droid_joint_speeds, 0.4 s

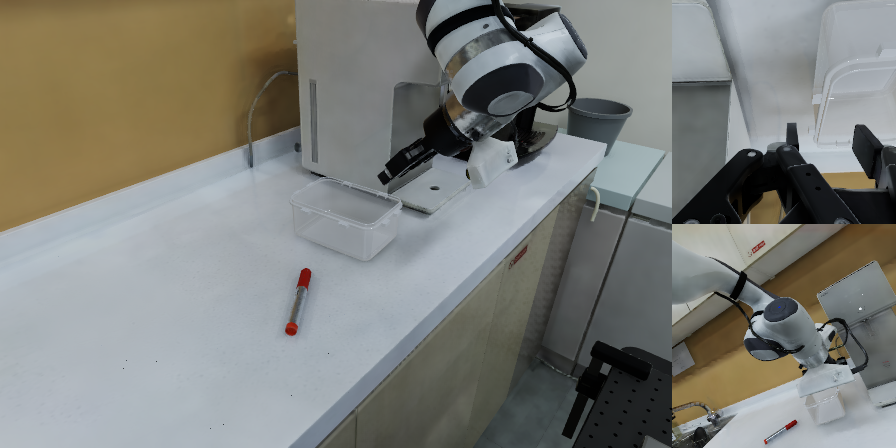R joints 7 3 -22 -137 97 164 -107, 567 -170 117, 68 7 -73, -4 100 6, 46. Camera 139 464 467, 57 -64 -51, -75 -66 0

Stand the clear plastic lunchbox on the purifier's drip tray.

[0.00, 0.41, 0.01, 0.29, 0.26, -0.18, -0.19, 0.54]
